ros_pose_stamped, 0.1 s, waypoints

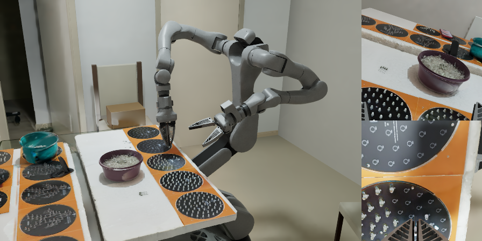R 443 88 103, 1 29 -96, -100 4 0, 3. L 364 264 204, 93 0 -37, 12 -95 29, 119. Camera 977 1675 840, -33 -88 -34, -94 35 0
right_pose: {position: {x: 0.4428, y: 0.0878, z: 0.1031}, orientation: {x: -0.687, y: 0.712, z: 0.104, w: 0.104}}
right_gripper: {position: 0.0035}
left_pose: {position: {x: 0.3645, y: 0.2643, z: 0.2045}, orientation: {x: 0.818, y: 0.130, z: 0.553, w: 0.088}}
left_gripper: {position: 0.1192}

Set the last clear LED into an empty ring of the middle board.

right_pose: {position: {x: 0.4378, y: 0.0892, z: 0.0909}, orientation: {x: -0.698, y: 0.703, z: 0.097, w: 0.095}}
right_gripper: {position: 0.0000}
